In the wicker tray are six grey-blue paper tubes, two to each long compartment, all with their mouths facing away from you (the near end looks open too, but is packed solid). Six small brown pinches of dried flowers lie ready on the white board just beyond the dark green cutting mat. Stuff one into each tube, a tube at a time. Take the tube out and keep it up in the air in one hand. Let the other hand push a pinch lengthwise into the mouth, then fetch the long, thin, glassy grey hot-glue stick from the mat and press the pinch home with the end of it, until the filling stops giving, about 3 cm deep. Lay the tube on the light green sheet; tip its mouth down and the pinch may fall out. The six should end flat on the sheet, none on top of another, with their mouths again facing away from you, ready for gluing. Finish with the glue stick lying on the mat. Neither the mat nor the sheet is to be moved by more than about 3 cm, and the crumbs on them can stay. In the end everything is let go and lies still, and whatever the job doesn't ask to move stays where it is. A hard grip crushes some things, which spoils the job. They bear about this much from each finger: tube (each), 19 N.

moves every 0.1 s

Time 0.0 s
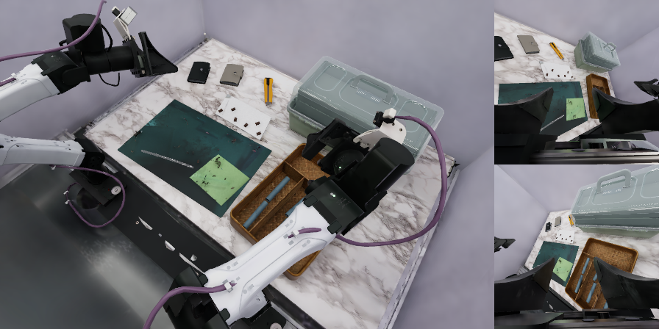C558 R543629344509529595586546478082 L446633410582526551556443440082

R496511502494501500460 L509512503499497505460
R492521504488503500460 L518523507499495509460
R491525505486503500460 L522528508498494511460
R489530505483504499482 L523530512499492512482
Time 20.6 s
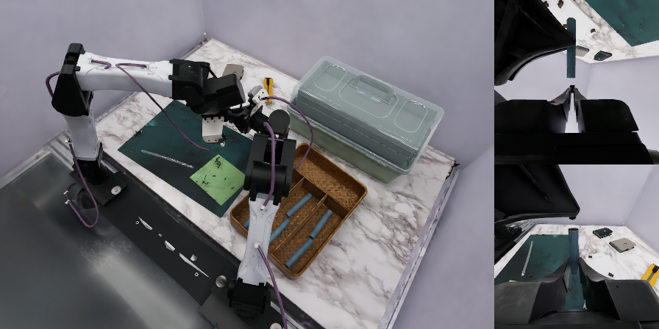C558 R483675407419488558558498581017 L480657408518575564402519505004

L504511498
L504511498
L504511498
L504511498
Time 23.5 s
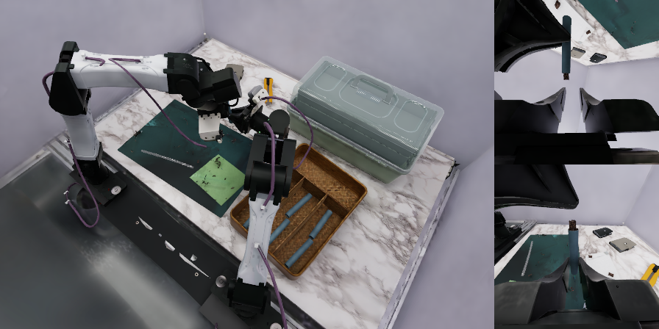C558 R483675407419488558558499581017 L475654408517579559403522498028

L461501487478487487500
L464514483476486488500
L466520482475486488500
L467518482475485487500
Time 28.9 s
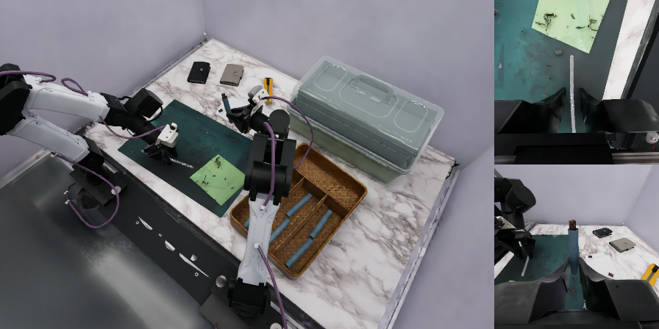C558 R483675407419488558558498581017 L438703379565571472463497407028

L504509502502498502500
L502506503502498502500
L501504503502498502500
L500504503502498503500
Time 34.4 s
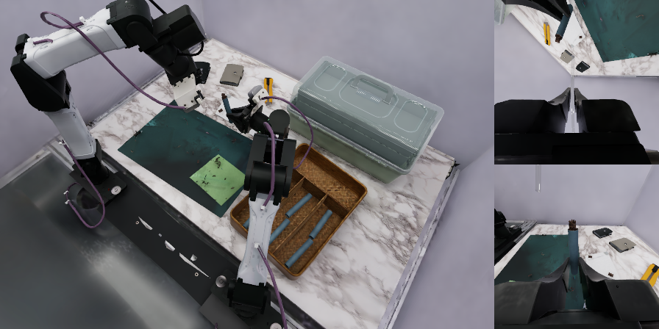C558 R483675407419488558558498581017 L462635408526588539411538474006

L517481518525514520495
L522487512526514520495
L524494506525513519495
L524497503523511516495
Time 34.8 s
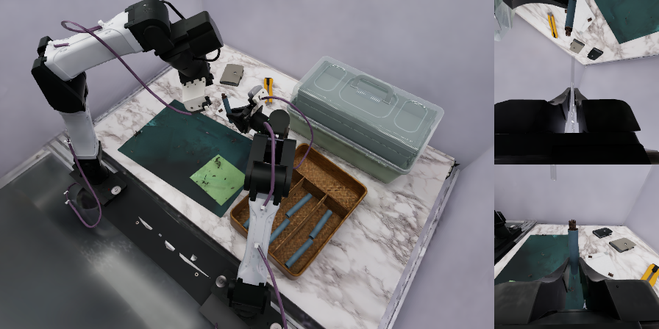C558 R483675407419488558558498581017 L471632409521583552404529494006

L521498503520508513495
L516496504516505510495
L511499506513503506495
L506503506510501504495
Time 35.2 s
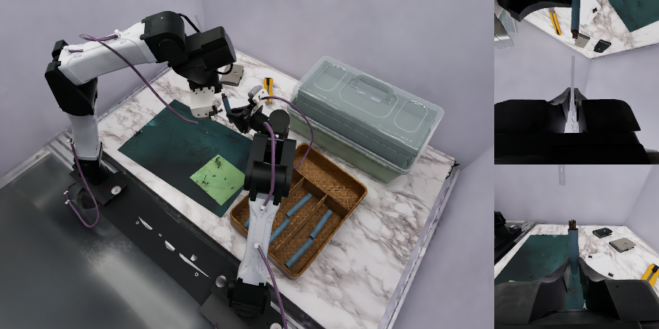C558 R483675407419488558558498581017 L476633408520578559403523502006

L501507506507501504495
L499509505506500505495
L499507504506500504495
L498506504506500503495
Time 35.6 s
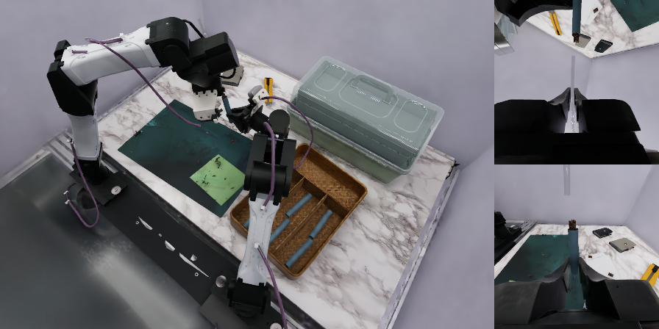C558 R483675407419488558558498581017 L478635408519577560402522503006

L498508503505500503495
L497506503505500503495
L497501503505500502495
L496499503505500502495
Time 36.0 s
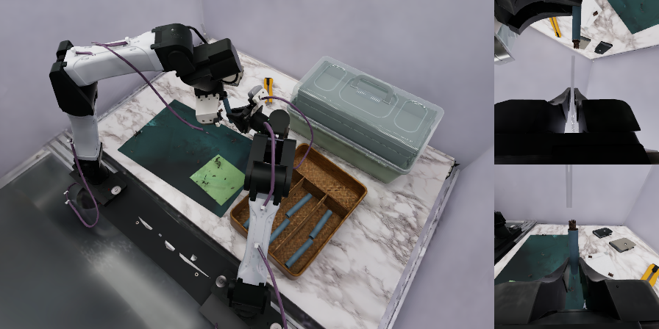C558 R483675407419488558558498581017 L478638408519578560402521503006

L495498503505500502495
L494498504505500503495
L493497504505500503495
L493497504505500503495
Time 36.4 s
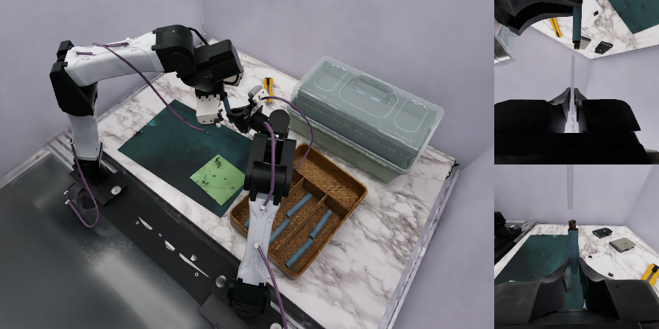C558 R483675407419488558558498581017 L478639408518577561402521503006

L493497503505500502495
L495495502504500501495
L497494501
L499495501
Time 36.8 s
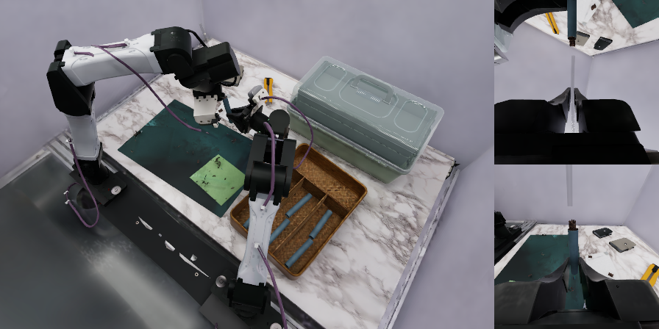C558 R483675407419488558558498581017 L477638409517575564402519504006

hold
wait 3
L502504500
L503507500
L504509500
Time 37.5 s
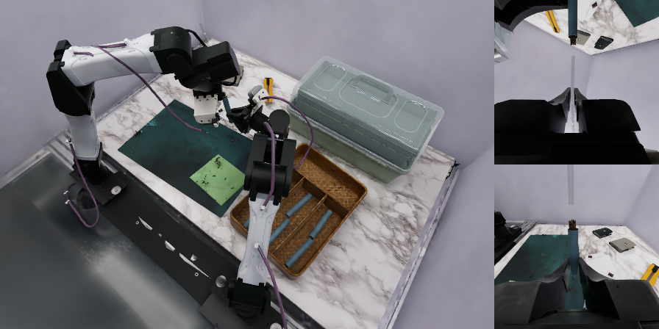C558 R483675407419488558558498581017 L477638409518574564402519504006

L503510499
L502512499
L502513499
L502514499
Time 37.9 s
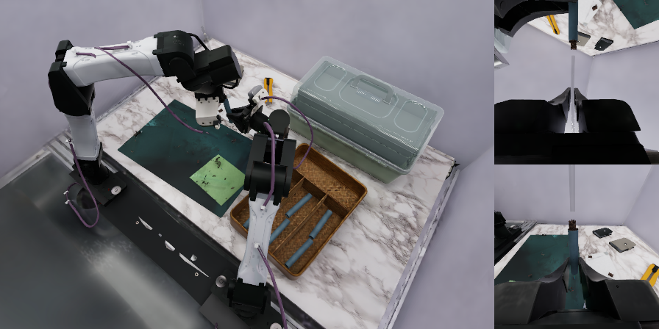C558 R483675407419488558558498581017 L478640409517575564402519504006

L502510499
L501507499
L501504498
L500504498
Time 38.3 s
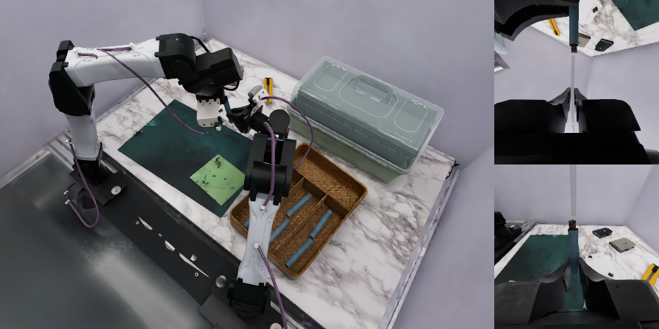C558 R483675407419488558558498581017 L478641409518574564402519505006

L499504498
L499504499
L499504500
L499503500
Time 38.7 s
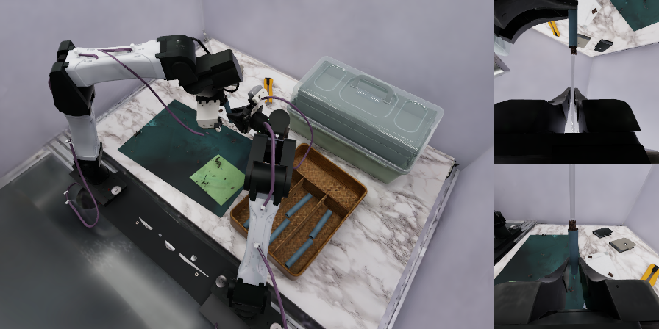C558 R483675407419488558558498581017 L478642409517575564402518505006

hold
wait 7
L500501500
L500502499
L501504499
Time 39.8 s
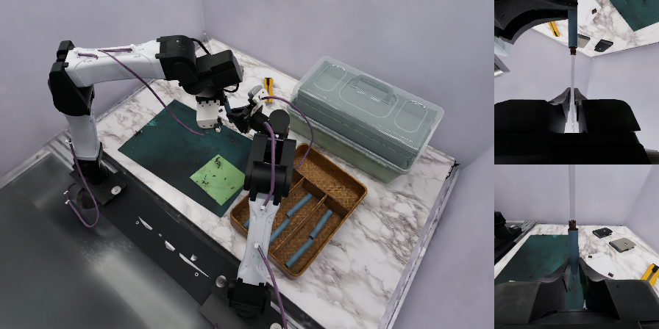C558 R483675407419488558558498581017 L478642409517575564402518505006

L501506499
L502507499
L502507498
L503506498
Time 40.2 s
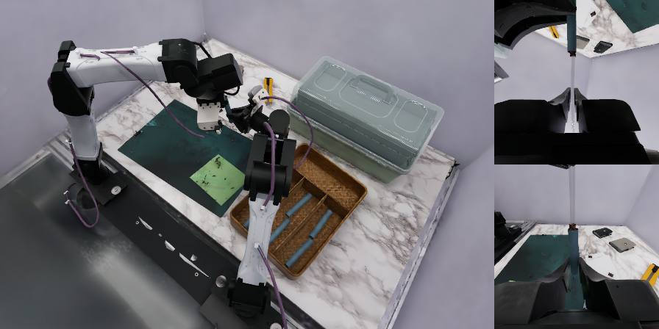C558 R483675407419488558558498581017 L478645409517575564402518504006

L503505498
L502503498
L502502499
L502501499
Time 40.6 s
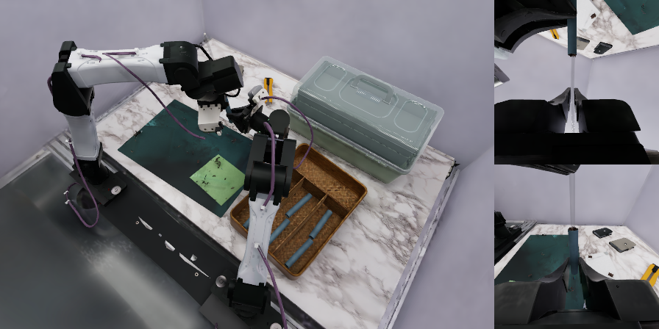C558 R483675407419488558558498581017 L479646409517575564402518504006

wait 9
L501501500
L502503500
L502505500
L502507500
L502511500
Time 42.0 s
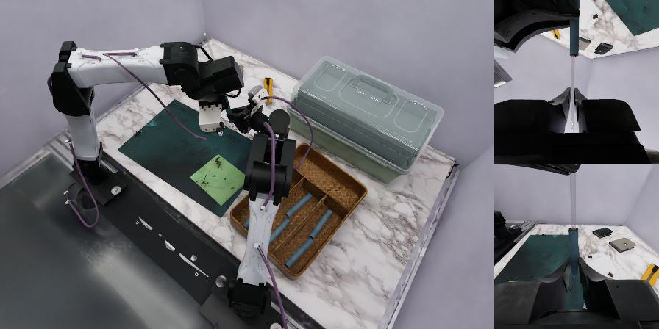C558 R483675407419488558558498581017 L479646409518575564402520505006

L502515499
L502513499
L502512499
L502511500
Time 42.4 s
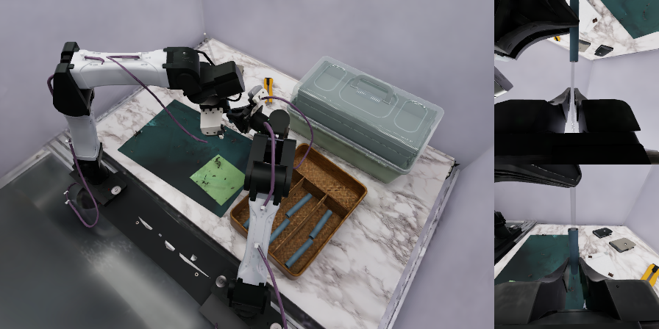C558 R483675407419488558558498581017 L480649408518575564402519505006

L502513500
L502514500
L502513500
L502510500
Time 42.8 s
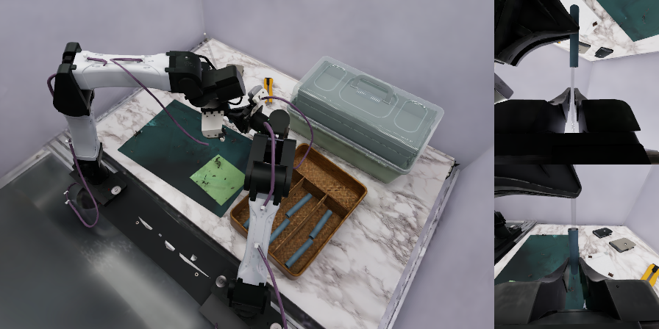C558 R483675407419488558558498581017 L480651408518575564402520505006

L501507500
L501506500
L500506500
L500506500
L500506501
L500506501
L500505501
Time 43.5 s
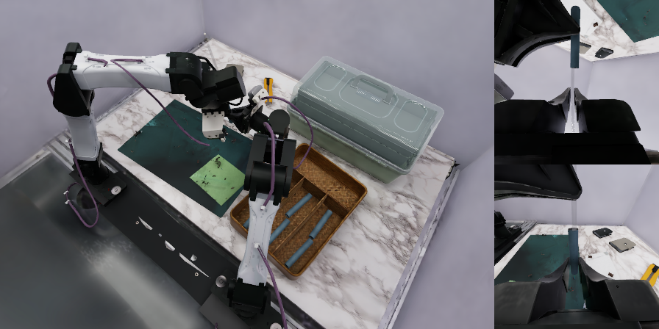C558 R483675407419488558558498581017 L480652408518574564402520505006

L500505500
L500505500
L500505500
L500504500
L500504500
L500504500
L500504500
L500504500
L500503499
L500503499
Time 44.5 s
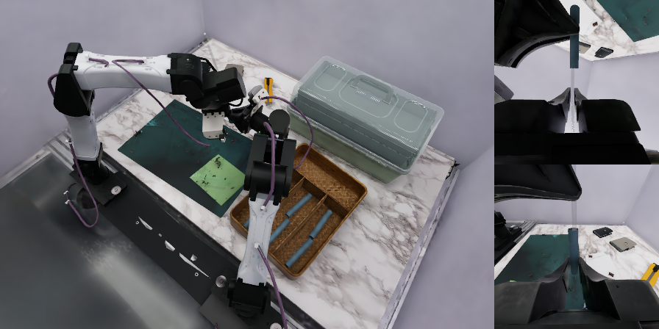C558 R483675407419489558558499581017 L480652408518574565402520504006

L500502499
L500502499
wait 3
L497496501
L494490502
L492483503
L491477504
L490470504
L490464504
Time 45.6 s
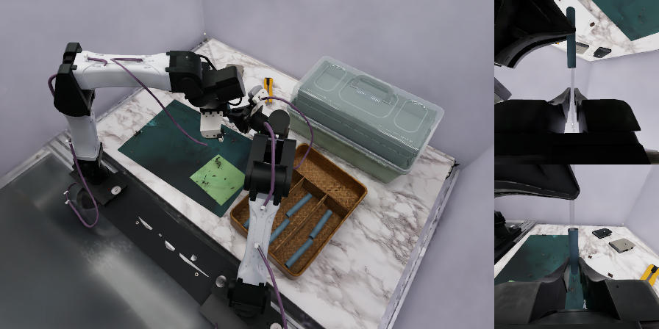C558 R483675407419488558558497581017 L479651408516576563402517505006

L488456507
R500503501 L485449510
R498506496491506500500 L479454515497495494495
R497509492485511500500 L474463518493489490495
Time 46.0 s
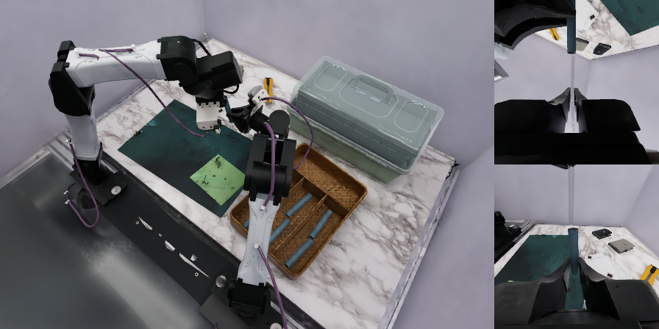C558 R484675406420489559560499580017 L477643409516577561402518503006

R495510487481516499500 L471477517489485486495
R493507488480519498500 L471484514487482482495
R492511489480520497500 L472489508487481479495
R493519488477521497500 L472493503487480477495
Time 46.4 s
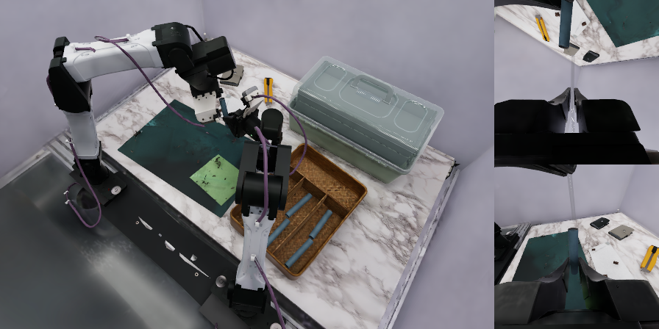C558 R481674402431500572572510569017 L470646413513584553404524484006

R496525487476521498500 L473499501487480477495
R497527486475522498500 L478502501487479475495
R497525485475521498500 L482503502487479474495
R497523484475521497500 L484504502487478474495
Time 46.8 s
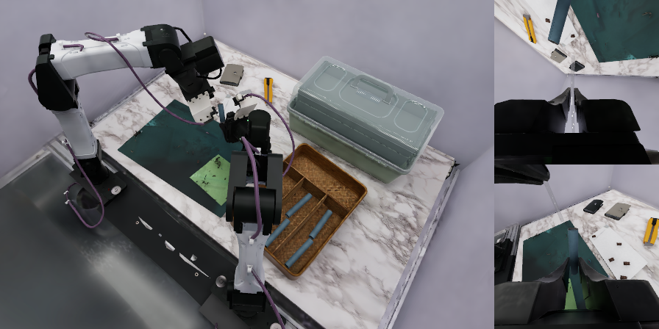C558 R479677398446517582584521551017 L462653412514590542413531463006

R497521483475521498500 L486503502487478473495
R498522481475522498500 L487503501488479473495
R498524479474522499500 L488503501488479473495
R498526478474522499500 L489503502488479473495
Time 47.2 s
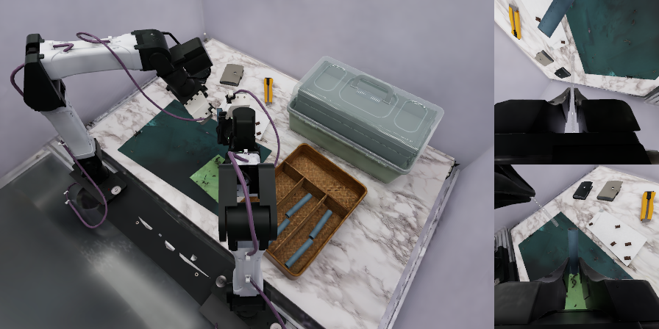C558 R477679394462534586592526530017 L455662411519593533427536441006

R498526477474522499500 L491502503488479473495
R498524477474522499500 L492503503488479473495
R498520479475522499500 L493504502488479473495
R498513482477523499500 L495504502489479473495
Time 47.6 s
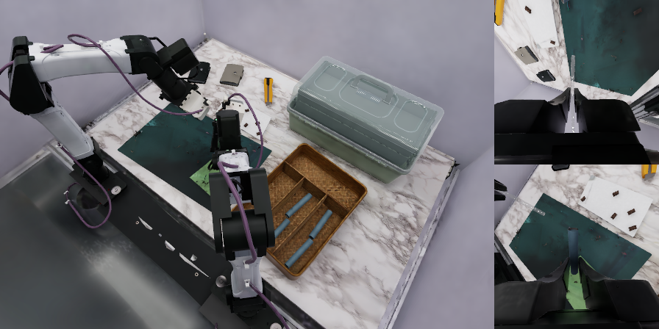C558 R475686386479556580596528505017 L448670411526593524447535423006

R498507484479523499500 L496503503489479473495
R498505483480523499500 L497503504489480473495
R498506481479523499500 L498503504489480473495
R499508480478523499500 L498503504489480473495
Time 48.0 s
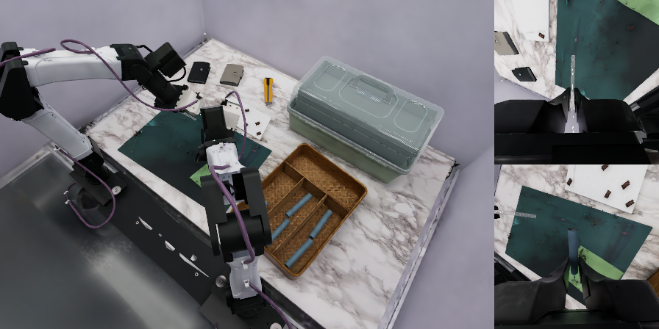C558 R473687382495570572595526482017 L442678410535592517469528409006

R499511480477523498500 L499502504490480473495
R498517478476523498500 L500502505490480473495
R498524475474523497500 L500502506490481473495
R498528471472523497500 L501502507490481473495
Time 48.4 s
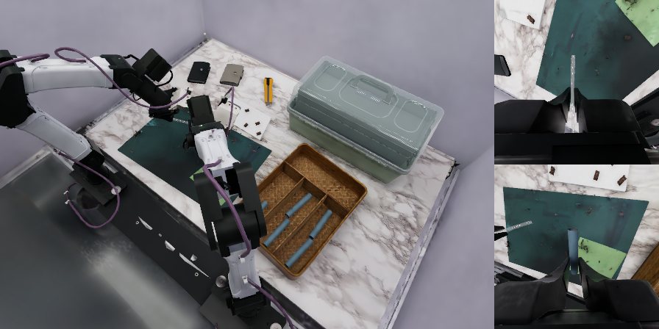C558 R471686379507581559589521460017 L436686408545588512493517402006

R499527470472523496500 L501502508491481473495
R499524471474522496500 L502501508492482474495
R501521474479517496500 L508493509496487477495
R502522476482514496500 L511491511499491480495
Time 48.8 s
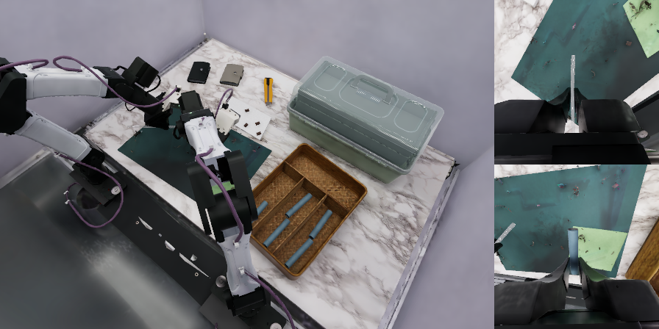C558 R469690374516590540581512442017 L432694407554583510513503401006

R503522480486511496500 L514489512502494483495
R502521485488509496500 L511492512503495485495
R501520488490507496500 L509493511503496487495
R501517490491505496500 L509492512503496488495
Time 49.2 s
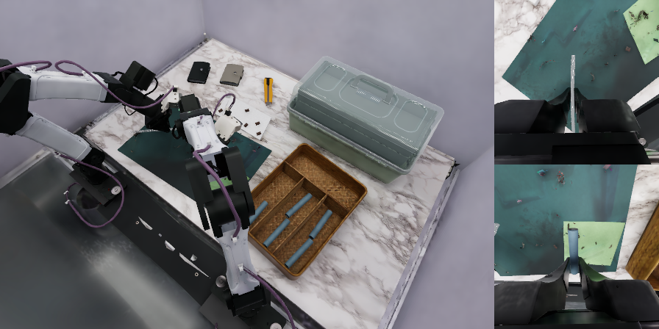C558 R469693371519593531576506435017 L432697407559580510518499402006

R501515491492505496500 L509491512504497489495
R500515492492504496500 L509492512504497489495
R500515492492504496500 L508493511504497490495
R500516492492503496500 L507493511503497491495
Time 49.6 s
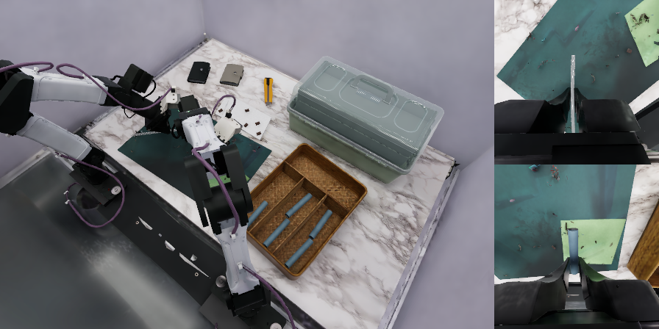C558 R469695370520594528574504432017 L432699407562578511521497402006

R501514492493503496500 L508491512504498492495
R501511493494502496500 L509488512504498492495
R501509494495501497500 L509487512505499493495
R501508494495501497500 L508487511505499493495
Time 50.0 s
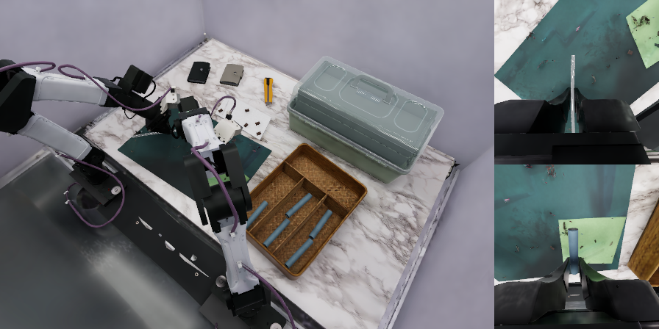C558 R469696369521594526573503431017 L432699407563577511522496403006

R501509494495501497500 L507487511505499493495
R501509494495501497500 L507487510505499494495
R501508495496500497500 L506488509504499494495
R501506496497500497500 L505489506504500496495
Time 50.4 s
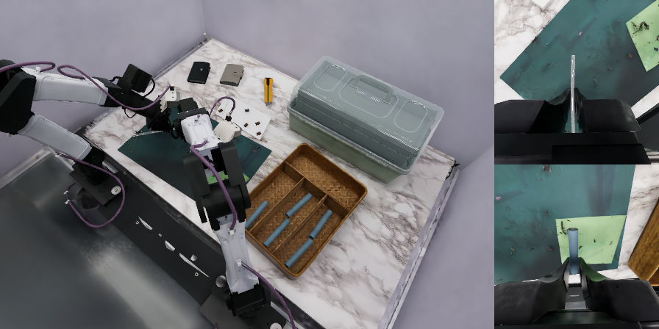C558 R469698368523595523572499431017 L433698409565574513523497403006

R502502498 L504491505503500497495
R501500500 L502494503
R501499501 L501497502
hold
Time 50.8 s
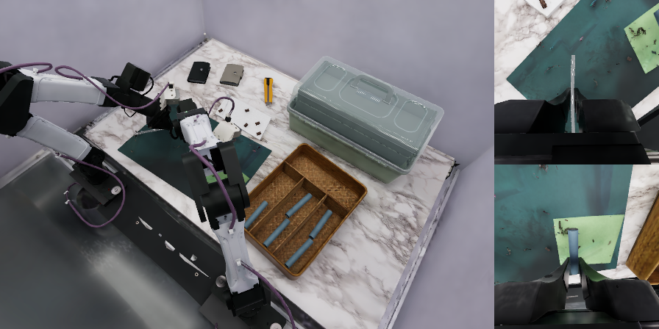C558 R469698368524595522572497431017 L434697410567573515523498403006

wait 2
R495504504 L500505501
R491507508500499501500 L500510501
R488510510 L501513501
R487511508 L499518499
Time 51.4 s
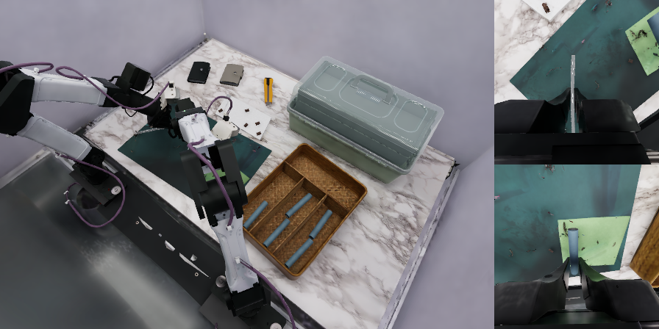C558 R467700370524595522573497431017 L435697411568571516523500403006

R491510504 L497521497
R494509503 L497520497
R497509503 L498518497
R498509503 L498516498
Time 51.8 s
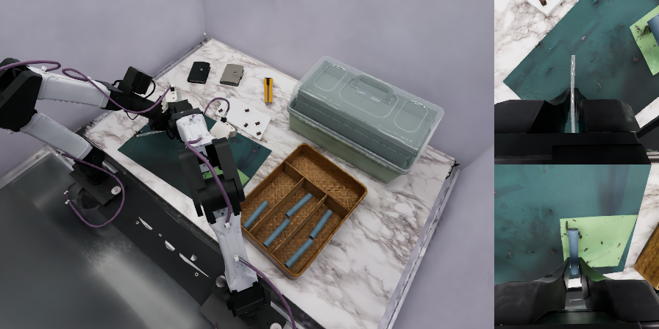C558 R466702370524595521573497432017 L435700411568572516523500403006

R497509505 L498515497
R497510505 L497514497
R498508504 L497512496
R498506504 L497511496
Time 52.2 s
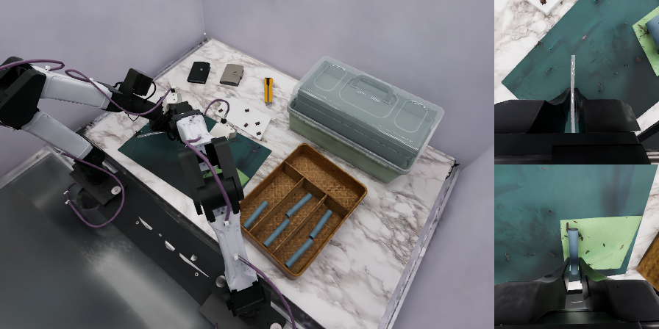C558 R466704371525595521573496432017 L435702411568571516523500403006

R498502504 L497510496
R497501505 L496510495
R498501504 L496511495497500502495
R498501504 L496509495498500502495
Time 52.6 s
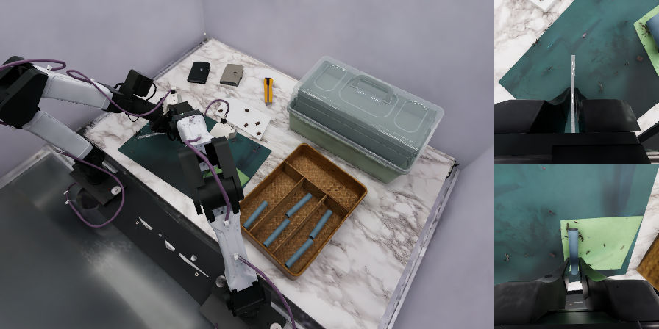C558 R465704371524595521573496432017 L434703411568572515523499403006

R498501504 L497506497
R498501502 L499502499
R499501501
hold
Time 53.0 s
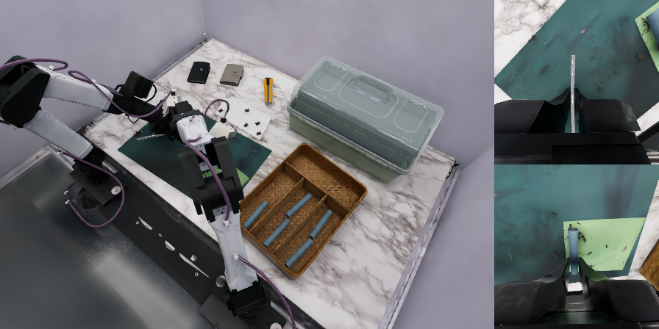C558 R465704372524594523573498431017 L434704410567573515523499403006

hold
hold
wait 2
R500493499500499500514 L500493500500500500521
R500485499 L500487500500500500521
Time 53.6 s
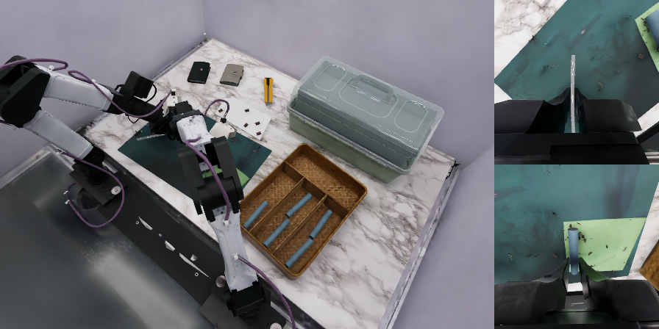C558 R465704372524594522573498431023 L434704410567573515523498403016

R500470499 L500474504500497500519
R501456498499499499491 L501460509500493500500
R506447492499498499490 L511459517501490499500
R511444483498498498493 L519466522501488500500
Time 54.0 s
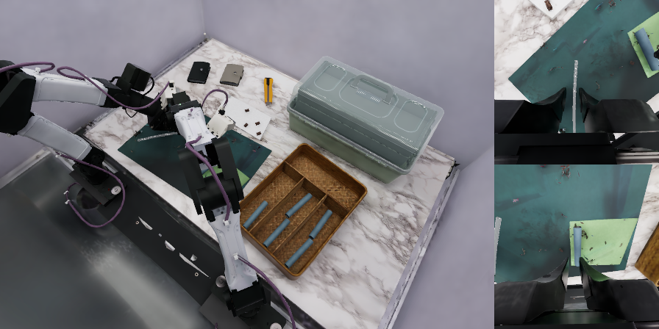C558 R464696374524594523573499431020 L435696412568571519528499404026

R516446476497498497500 L521479520499488501500
R524450469497497497500 L524492518498488502500
R530456466498497498500 L527496520499488502500
R535465462498497497500 L529497522501489501500
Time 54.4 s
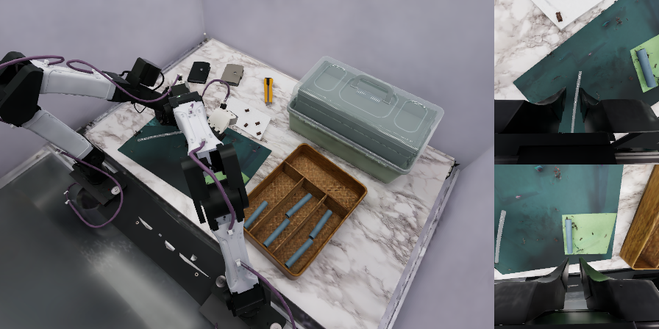C558 R468685368524594523574497432020 L441696415563574521536496407026

R540479456497497497500 L534494526503489499500
R540489455496497497500 L536490529505489498500
R538496456496496497500 L537489530505489497500
R537496461499496498500 L538489529505489497500
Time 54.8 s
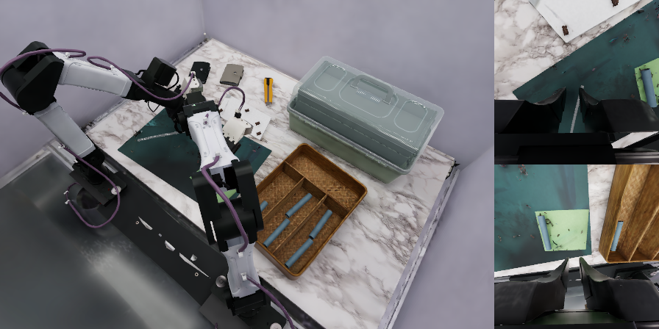C558 R479682355526595518574492433020 L449698420560576526543497410026

R535496464500496498500 L538490529505489497500
R534496464501496498500 L537491528505489497500
R534497465501495499500 L537491528504489497500
R534499465500495499500 L537491527504489497500
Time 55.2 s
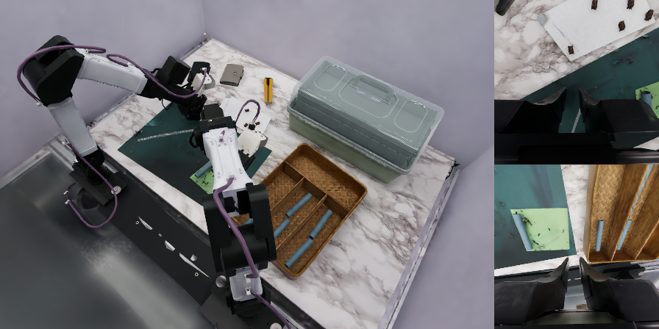C558 R490682345527594518574491433020 L458699426557576531550497414026

R532500467500495499500 L536491526504490497500
R523500475500495499500 L529490521504492497500
R518503479500495499500 L525490518504493498500
R515506483500495500500 L522489517504494498500
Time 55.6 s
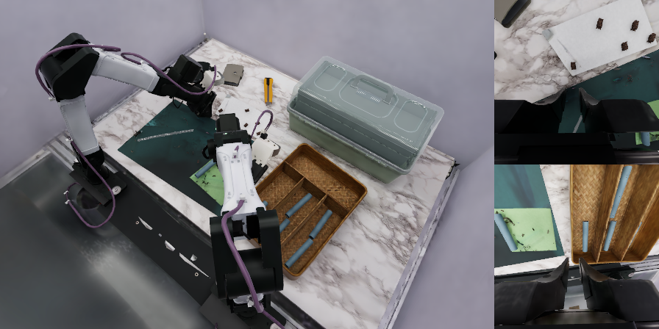C558 R497682338528594519575490435020 L465700430555575535556498417026

R516508483499496500500 L522489516504494498500
R515506484499497500500 L520490514504495498500
R512504487500497500500 L517492512503495499500
R509504488501497500500 L516491511503496499500
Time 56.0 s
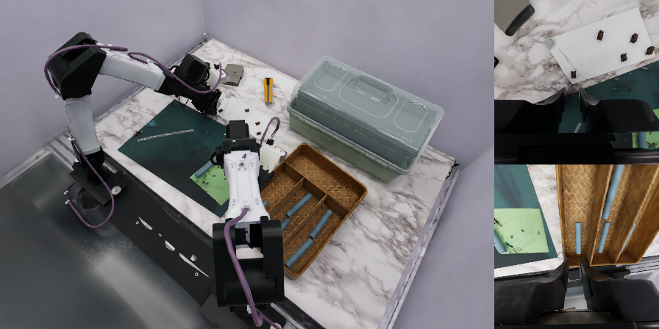C558 R501684334529594518575489435020 L469700433555575537558498419026

R508504488500497500500 L515491511503497498500
R508504489500497501500 L514491509503497499500
R508503490500497501500 L513492509503497499500
R507504489500497501500 L514491509503497499500
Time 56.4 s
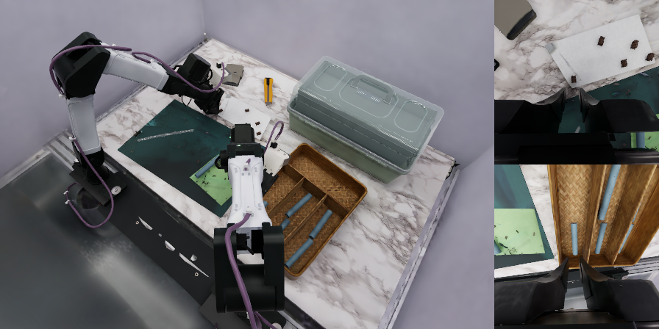C558 R504685333529594518575489435020 L471700434554575539560498420026

R504502491500497500500 L512490508503498499500
R502501493500497500500 L510490506503498499500
R501501494 L508490505503498499500
R501501494 L508491505503498499500
